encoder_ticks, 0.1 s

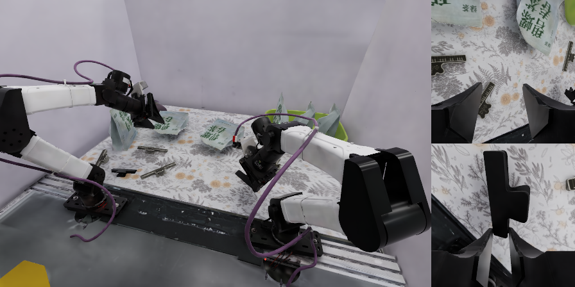R joints 29 47 31 -50 -9 -20, 133 -216 69, 27 31 -91, 78 -63 1, 20. L joints -9 62 46 -24 19 -26, 289 190 175, 67 -43 -60, -7 -85 52, 56. Camera -365 -186 576, 80 17 -57, 20 -98 -1
2376,2584,2399,1475,1946,1819,20,1947,2749,2566,1780,2267,1748,56

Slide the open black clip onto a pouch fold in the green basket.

2513,2637,2420,1633,1873,1612,0,1896,2837,2657,1581,2341,1826,56
